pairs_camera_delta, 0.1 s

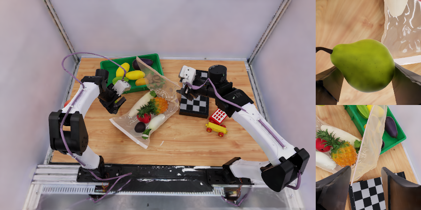R 95 -82 798, -79 -25 56, 36 -93 8, 46. L -232 9 977, 26 29 92, 63 67 -39, 69. Camera 959, 1 -51 -86

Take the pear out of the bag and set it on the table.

R: rotation rx=+0.1 ry=-0.1 rz=+0.0 grip=-1 | L: position x=-35 y=-25 z=+12 rotation rx=+0.5 ry=-4.9 rz=-8.2 grip=-27
